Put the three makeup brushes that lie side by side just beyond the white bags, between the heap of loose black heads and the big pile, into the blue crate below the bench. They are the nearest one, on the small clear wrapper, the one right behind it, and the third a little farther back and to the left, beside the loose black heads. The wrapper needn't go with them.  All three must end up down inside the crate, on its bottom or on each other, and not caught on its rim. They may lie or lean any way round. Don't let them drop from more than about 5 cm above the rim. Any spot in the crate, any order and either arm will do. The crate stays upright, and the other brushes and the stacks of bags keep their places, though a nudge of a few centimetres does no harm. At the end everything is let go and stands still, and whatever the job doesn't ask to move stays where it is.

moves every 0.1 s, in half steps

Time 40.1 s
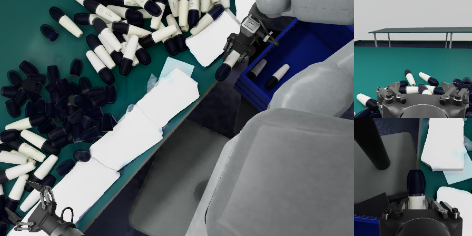C580 R542787338474591467420499560035e625659329 L388748236420527553555500583090e522744153

R579514515505504492490
R555510509503504493490
R551514507501504495490
R561524512503504493490
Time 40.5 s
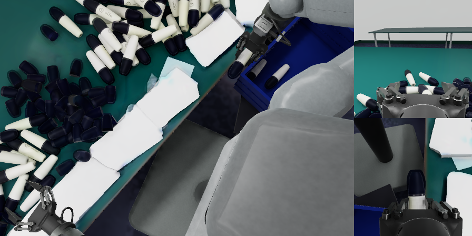C580 R555790341477593471421500561035e628656324 L388748236420527553555500583090e522744153

R577530515505504492490
R552518506
R551524507501504495490
R557534510503504493490
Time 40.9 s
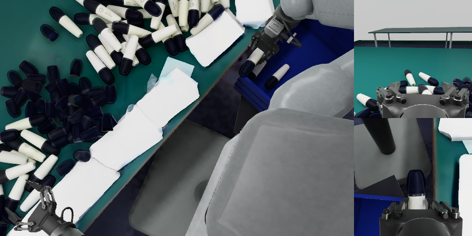C580 R566795344480594474422501562035e629656322 L388748236420527553555500583090e522744153

R568540513502504492490
R544526506
R539530507502502496490
R543542509502502496490
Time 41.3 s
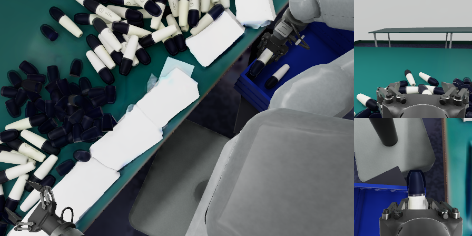C580 R575802346482595476423502564035e629657322 L388748236420527553555500583090e522744153

R557548510501504495490
R537532508
R534534505502502496490
R538546510502502496490
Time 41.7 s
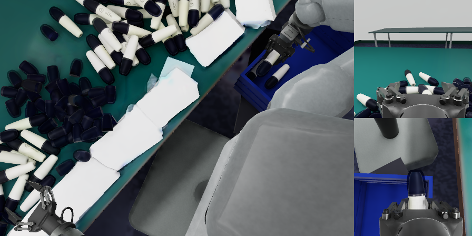C580 R584810348484596478424503565035e628659324 L388748236420527553555500583090e522744153

R551554507501502495490e486520523
R534536505
R531538505501500495490
R536550509504502495490
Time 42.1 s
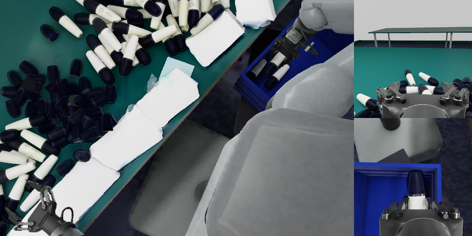C580 R591819350486597480425504566035e626663327 L388748236420527553555500583090e522744153

R542556508
R528538504
R520532506
R517532506
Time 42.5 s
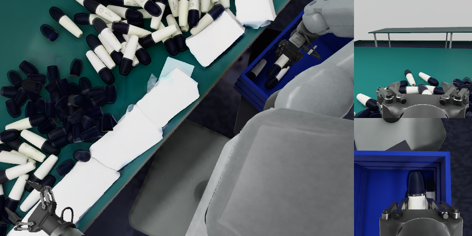C580 R597827351487597480426504567035e625669328 L388748236420527553555500583090e522744153

R519530505
R514524503
R511520503
R510516501
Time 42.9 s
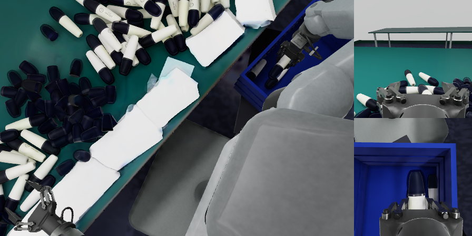C580 R600831352488597480426504567035e624673329 L388748236420527553555500583090e522744153

R509514499
R509512499
R506510499
R506510499
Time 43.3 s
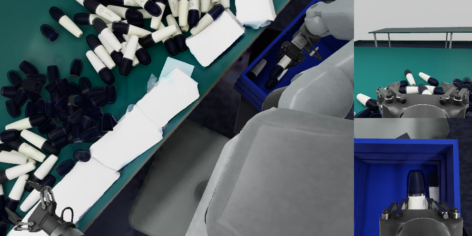C580 R601834352488597480426504567035e624676328 L388748236420527553555500583090e522744153

R508510498
R508508498
R505504497
R501502497
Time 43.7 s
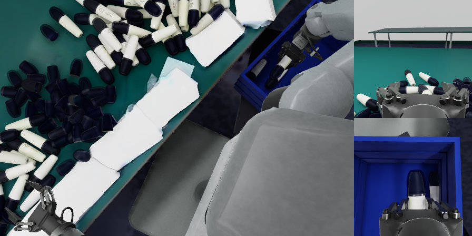C580 R602835353487597480426504567035e624677328 L388748236420527553555500583090e522744153

R502502496
R502502496
R502500496
hold
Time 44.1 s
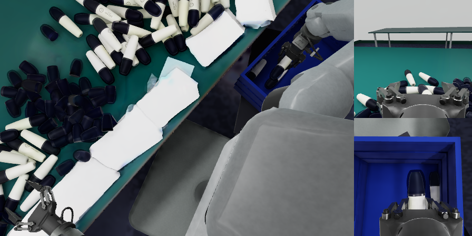C580 R602835352487597480426504567035e624677328 L388748236420527553555500583090e522744153

hold
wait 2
R502498499502500499540
R502496499502500499540
R500494500500500500540
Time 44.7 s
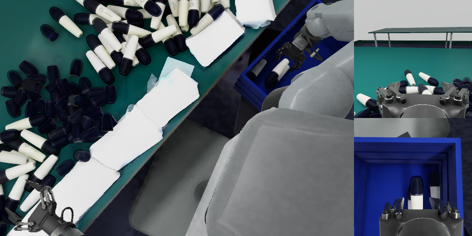C580 R602835352488597481426504567065e624675328 L388748236420527553555500583090e522744153

R501492502500500500531
R501446502500500500517
R498404501500500500509
R505386501
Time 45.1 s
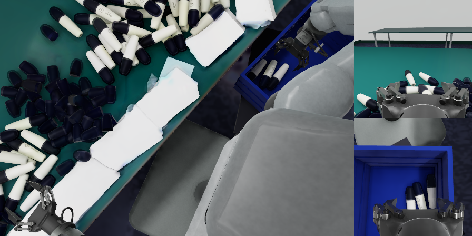C580 R601822352487597481426503567088e626665327 L388748236420527553555500583090e522744153

R509384499
R511384498
R509384499
R507430500
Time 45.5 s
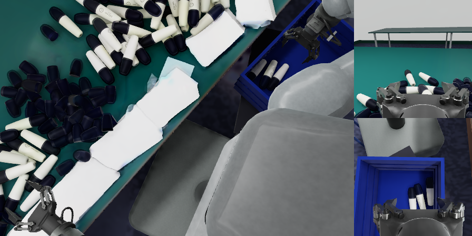C580 R602800352487597480426504567089e629648320 L388748236420527553555500583090e522744153

R505478501
hold
hold
hold
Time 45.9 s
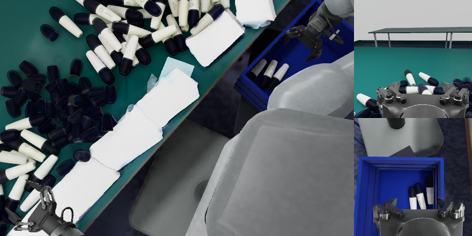C580 R602799352488597481426504567089e630646319 L388748236420527553555500583090e522744153

hold
hold
hold
hold
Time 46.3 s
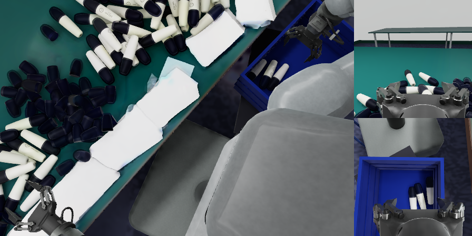C580 R602799352488597481426504567089e630646319 L388748236420527553555500583090e522744153

hold
hold
hold
hold
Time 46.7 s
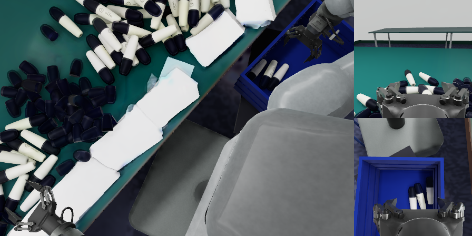C580 R602799352488597481426504567089e630646319 L388748236420527553555500583090e522744153

hold
hold
hold
hold
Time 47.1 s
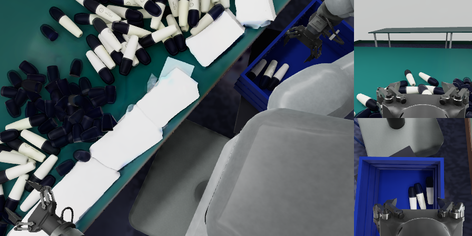C580 R602799352488597481426504567089e630646319 L388748236420527553555500583090e522744153

done
